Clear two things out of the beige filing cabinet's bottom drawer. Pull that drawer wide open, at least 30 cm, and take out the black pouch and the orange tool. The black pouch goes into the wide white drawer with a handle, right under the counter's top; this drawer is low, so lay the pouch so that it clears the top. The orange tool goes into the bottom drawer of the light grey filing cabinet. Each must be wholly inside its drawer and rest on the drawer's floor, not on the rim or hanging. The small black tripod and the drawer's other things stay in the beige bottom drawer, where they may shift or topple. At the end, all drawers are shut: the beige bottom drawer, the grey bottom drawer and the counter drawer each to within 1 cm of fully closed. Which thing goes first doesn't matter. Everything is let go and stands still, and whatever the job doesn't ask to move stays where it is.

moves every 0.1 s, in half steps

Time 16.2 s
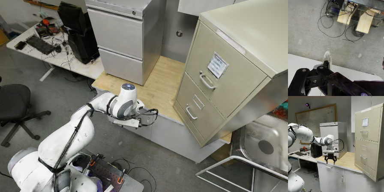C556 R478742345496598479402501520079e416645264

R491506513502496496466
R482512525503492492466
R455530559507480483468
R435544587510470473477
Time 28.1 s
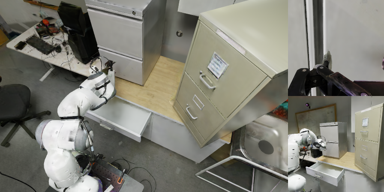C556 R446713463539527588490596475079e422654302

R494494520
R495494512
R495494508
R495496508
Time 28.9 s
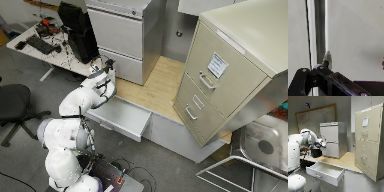C556 R446712465538526589490596476079e423655304

hold
hold
hold
hold
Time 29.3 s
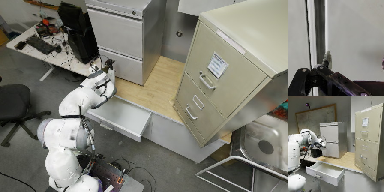C556 R445712465538526589490596476079e423655304

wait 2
R507496507
R511494517
R517488535
R522486552500498500500
R523492558
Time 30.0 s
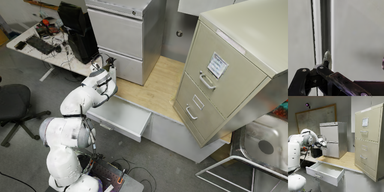C556 R448709469538525589490597478079e424656307

R523498558
R520508552
R516512545
R513514539
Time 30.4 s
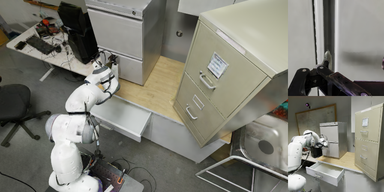C556 R450709475538524589490597478079e425660312

R513514533
R514514529
R512514525
R512514521
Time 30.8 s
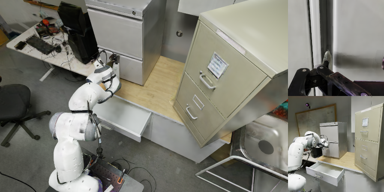C556 R451711478537524589490597478079e426663315

R513514519
R511514517
R511512513
R509512509
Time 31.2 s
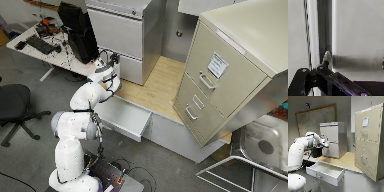C556 R452712481537524590490597478079e427664317

R509512507
R508512505
R508512503
R508520503
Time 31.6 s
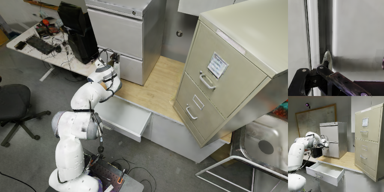C556 R452712481537524589491597477079e427665318

R508526501
R506548500
R506570498
R504592496
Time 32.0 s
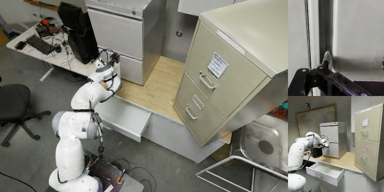C556 R452712482537524590492597478079e427665318

R502616494
R487616459496502506500
R472616424491502507500
R459618386489502509500
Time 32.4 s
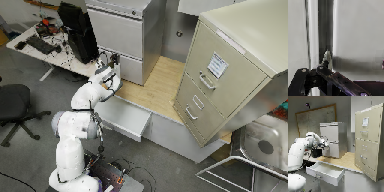C556 R452712481538518591494598483079e427664317

R444618353485500509500
R434618328483500511500
R429620314481498511500
R425620307481498511500
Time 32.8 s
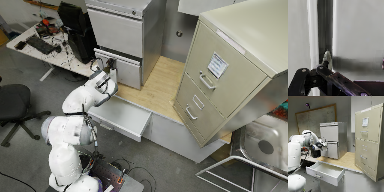C556 R447712468539517591494599484079e423657307

R425620303481498509500
R425620303481498509500
R425620305481498509500
R425620305481498509500
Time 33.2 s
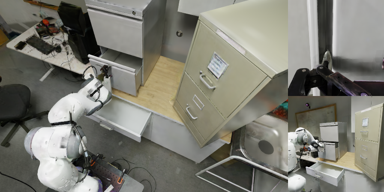C556 R440712453539517591494598484079e419650293

R425620307481498509500
R425620307483498509500
R425620307483500509500
R425622307483500509500
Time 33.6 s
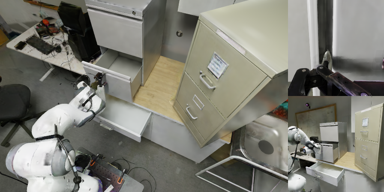C556 R432712433538517591494598484079e412646275

R425622307481500509500
R430622318481500509500
R435622330481498509500
R447622357481498507500
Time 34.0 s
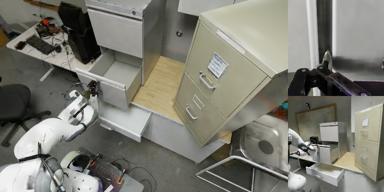C556 R425712416538517591493598484079e408646259

R455622380481498507500
R467622407481498507500
R476620426479498506500
R481620440479498506500
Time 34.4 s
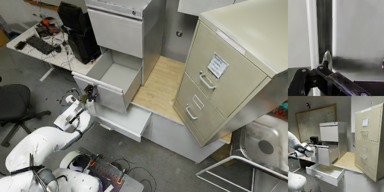C556 R423712410538516591493599485079e406647251

R482620446479500506500
R484620449479500506500
R484620449479500506500
R484620449479498506500
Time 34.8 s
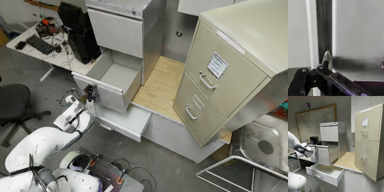C556 R422712410538516591493599485079e405647251

R484620449479498506500
R486610451479498506500
R488600455479498506500
R491574463479498506500
R494546473479498506500
R498518480479498506500
R501490486484498505500
